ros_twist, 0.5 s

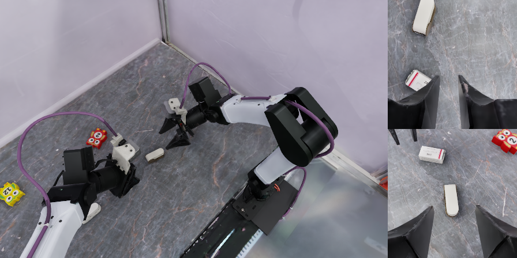R 314 -194 106, 37 88 -31, 93 -37 6, 54. L 290 -46 97, -3 -76 -65, -100 -3 8, 23. Camera -1 8 805, 34 -36 -87, -72 -70 1

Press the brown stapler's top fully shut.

right_twist: {linear: {x: -0.036, y: -0.031, z: 0.061}, angular: {x: -0.17, y: 0.16, z: -0.40}}
right_gripper: {position: 0.055}
left_twist: {linear: {x: -0.028, y: 0.122, z: 0.037}, angular: {x: 0.04, y: 0.01, z: 0.47}}
left_gripper: {position: 0.038}
